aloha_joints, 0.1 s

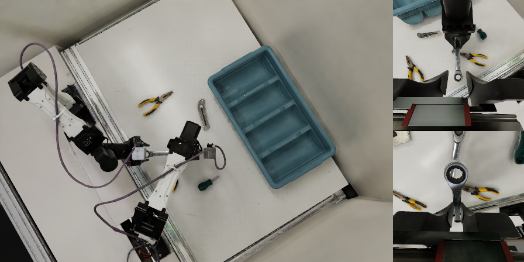R joints 36 110 87 -67 3 64, 269 -82 86, 4 -3 -100, -48 -88 1, 19. L joints -78 80 49 -11 -40 -31, 169 -24 145, 75 -43 -50, -49 -87 2, 50. Camera 294 -176 1340, 6 10 -99, 85 -52 0
[-1.356, 1.393, 0.859, -0.187, -0.692, -0.534, 0.59, 0.629, 1.920, 1.527, -1.164, 0.049, 1.122, 0.22]

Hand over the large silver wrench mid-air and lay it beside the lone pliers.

[-1.372, 1.426, 0.855, -0.171, -0.722, -0.538, 0.59, 0.637, 1.909, 1.527, -1.184, 0.052, 1.135, 0.00]
